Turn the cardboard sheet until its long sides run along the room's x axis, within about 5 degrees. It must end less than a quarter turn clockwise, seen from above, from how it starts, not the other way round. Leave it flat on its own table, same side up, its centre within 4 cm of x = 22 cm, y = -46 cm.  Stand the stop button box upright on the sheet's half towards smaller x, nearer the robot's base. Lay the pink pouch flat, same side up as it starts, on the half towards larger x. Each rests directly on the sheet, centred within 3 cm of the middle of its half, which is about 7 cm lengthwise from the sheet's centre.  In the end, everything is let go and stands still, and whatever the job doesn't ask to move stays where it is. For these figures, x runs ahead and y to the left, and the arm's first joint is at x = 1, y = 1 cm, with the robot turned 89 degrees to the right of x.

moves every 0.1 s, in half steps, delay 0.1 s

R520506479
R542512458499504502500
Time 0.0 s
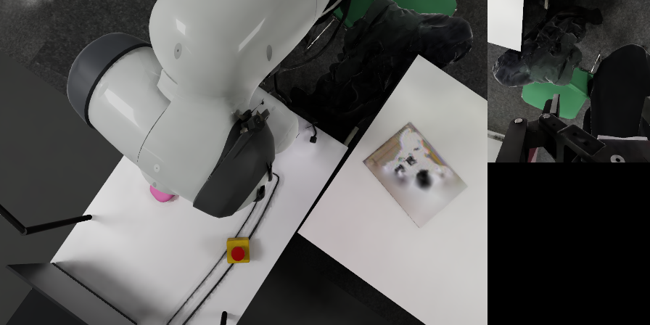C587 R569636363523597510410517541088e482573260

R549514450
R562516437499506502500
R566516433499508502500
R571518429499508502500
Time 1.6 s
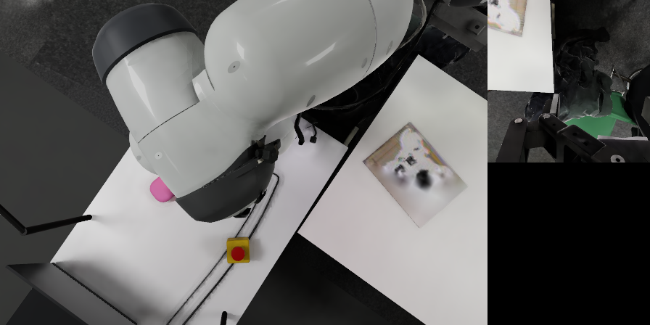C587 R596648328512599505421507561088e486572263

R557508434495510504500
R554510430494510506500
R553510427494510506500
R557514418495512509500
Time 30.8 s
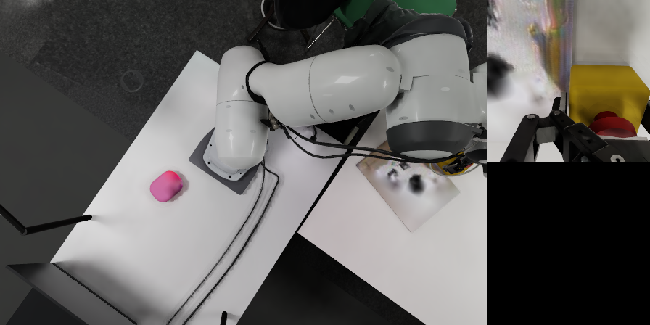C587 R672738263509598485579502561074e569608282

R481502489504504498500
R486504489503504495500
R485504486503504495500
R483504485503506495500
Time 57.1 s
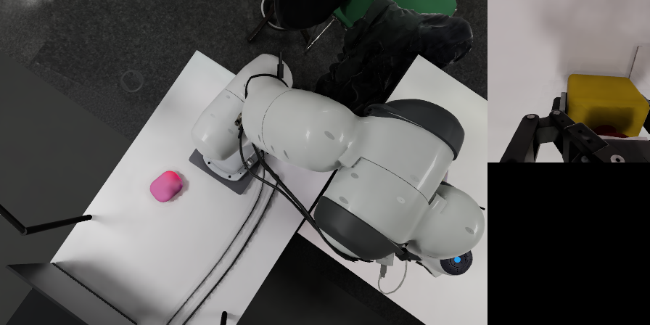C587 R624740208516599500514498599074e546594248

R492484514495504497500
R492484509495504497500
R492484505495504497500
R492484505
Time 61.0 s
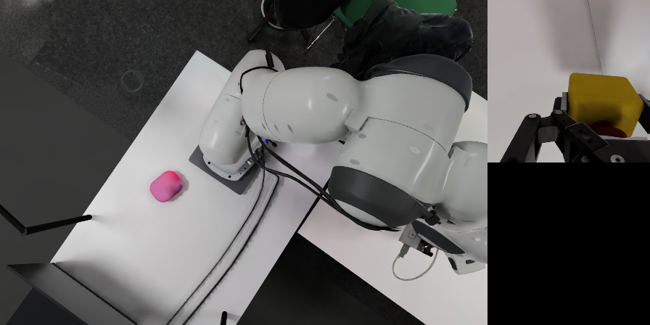C587 R638725212514599493554498584072e549590260

R560488497496558500490
R562488498496558500490
R562486498496558500490
R564484499496558500490
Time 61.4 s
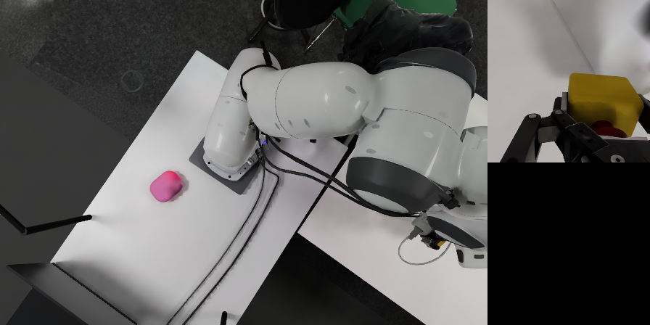C587 R646726213511599489575499566072e555594264

R564484499496558500490
R564484499496558500490
R567484498496558500490
R567484498496558500490
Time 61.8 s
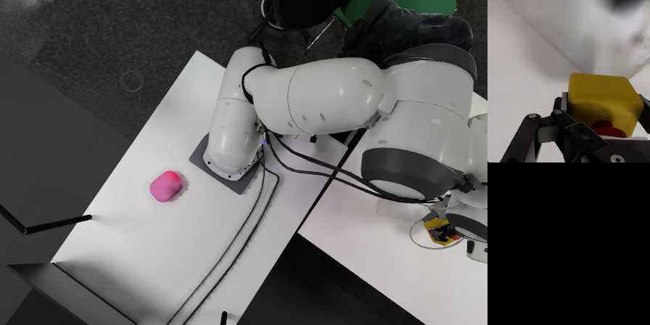C587 R654726215507599486590500544072e561599268

R569484498496558500490
R571484499496558500490
R575484499496558500490
R578484498494558499490
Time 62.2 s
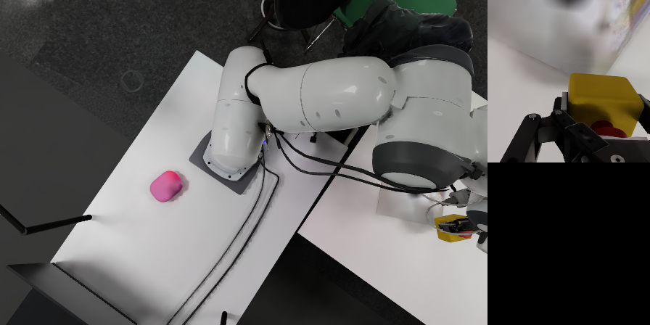C587 R662726216502599486598501519072e566606270

R583490499494558499490
R585496498494558499490
R575514496494548499490
R561526492494534499490
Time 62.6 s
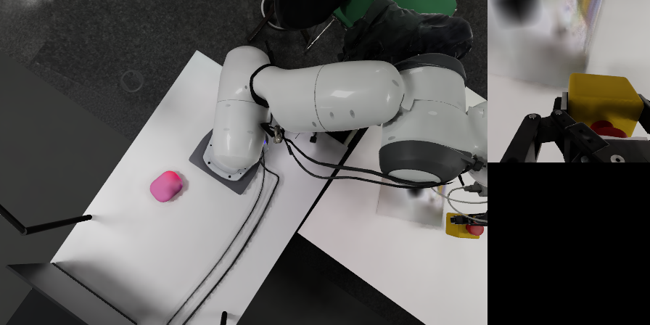C587 R672727218498599486600501493072e572616271

R548532490493524500490
R538528488493518500490
R531512488494514499490
R524502487495512497490
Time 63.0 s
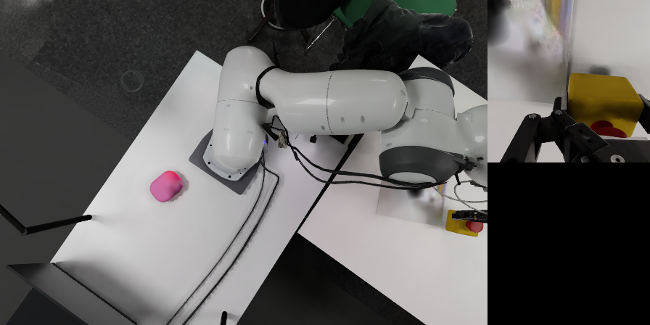C587 R676735219496599485599502486072e576625271

R517496487495510497490
R513492487495508497490
R511492486495508497490
R510494487495508497490
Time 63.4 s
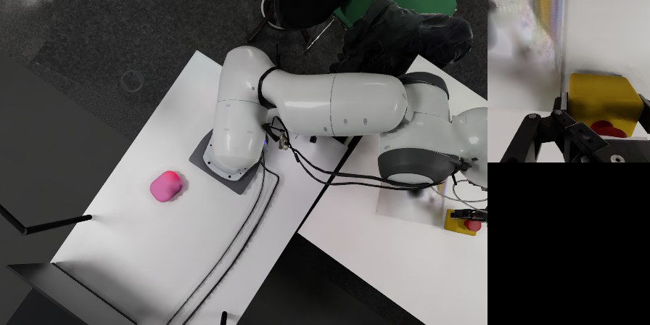C587 R678737219496599485599502485072e577629270

R508500486495508497490
R508502486497506498490
R506502487497506498490
R506500487497506498490
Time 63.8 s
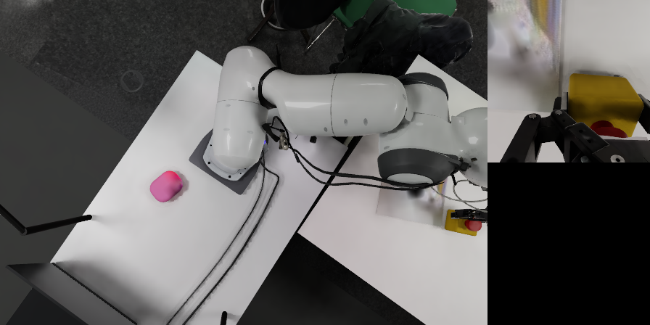C587 R678737218496599485599501484072e577629270

R505500489497506498490
R505500489497506498490
R505500489497506498490
R505500489497506498490
R503500490497504498490
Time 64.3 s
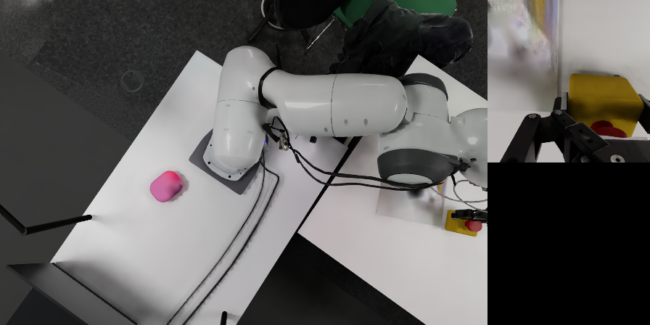C587 R678737218496599484599501483072e577630270

R501500494
R502500497498502499514
hold
hold
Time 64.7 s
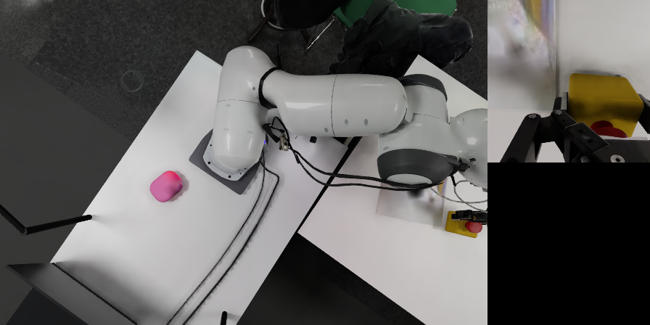C587 R678738217496599484598501481077e577631270

R502500501498500499496
R505494503498498499488
R504490505500498500488
R502490504
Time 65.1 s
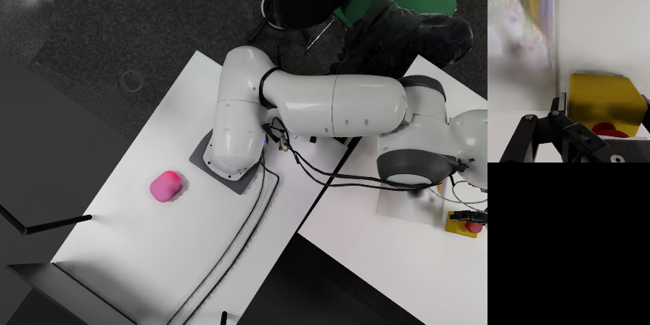C587 R679738216497598483598500481073e577631270

R500492504
R498494503
R496496502
R495496501
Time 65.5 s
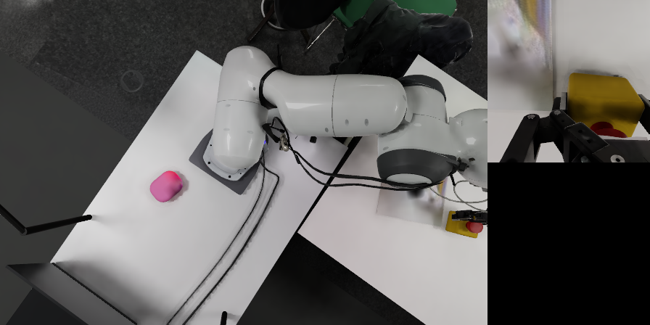C587 R679738217497598483598500482073e577631270

R495496501
R495496501
R495496501
R495496501
R495498501
R496498500
hold
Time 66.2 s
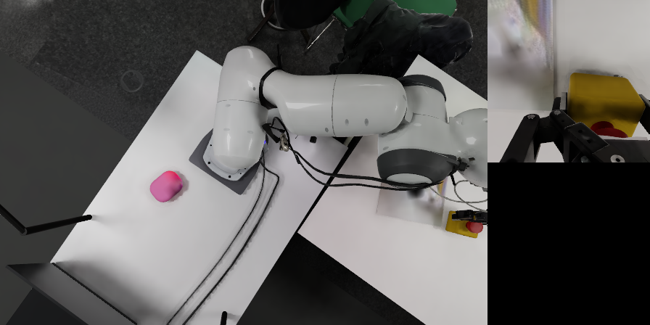C587 R679738217496598483598500482073e577631270

hold
R479500504500504500500
R462500505500506500500
R433502506500516500500
R411502507499526497500
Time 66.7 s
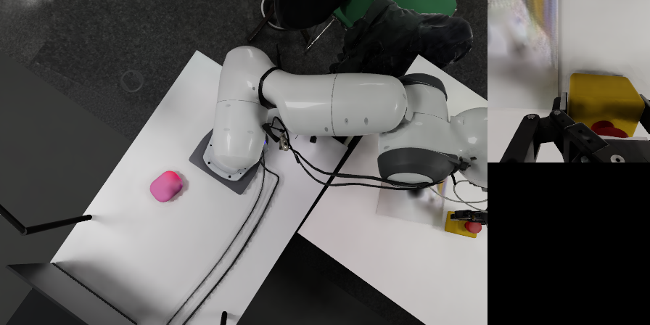C587 R676738217495598483598502480073e576628271

R425502508499524497500
R413500515500528496500
R405502522500532496500
R404504524500532496500
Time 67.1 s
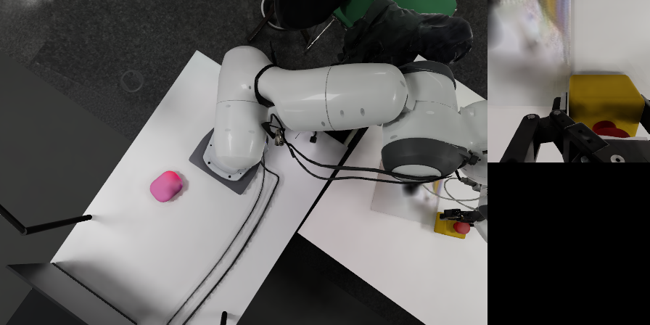C587 R666738216493598483595502470073e574620274

R405504526502532497500
R412502529502528497500
R425500527501526494500
R438500525501522494500
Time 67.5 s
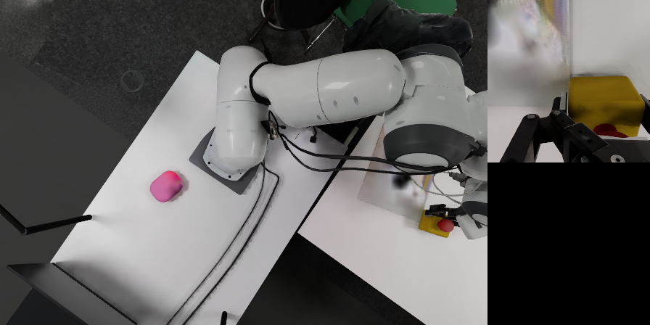C587 R654738218490598484591503458074e571612277

R454500521501518494500
R463500519499516495500
R469500516499514495500
R474502517499514495500
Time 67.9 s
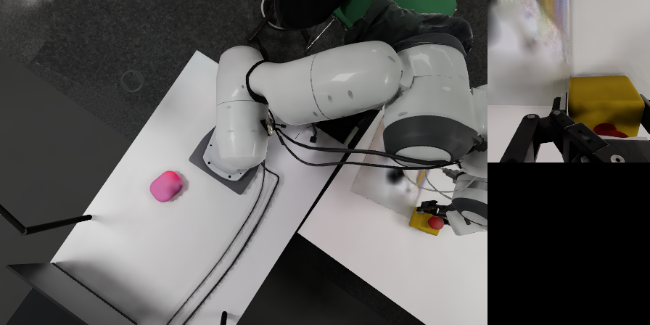C587 R649738220489598485588503453074e569608278

R475502515500512493500
R476502516500512493500
R475502515500512493500
R480500514499512495500
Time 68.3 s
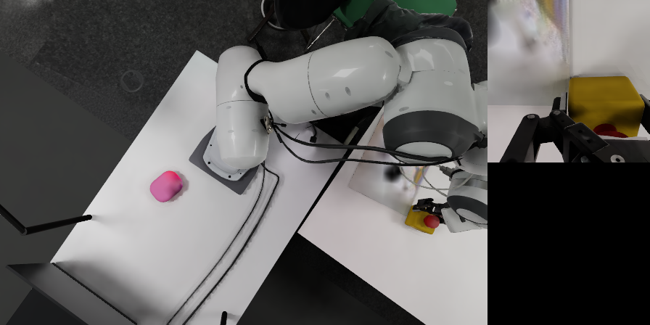C587 R646738221489598485587502450074e568606280

R486500512499510495500
R491500511499508495500
R495502509499506495500
R498502508501506494500
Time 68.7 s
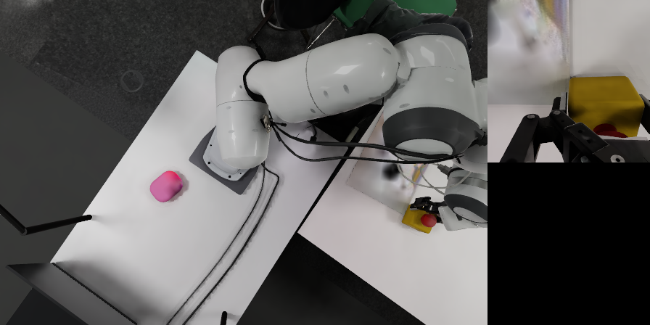C587 R644738222488598485586502448074e568605280

R498502508501506494500
R498502508500504496500
R499500506
R499500506
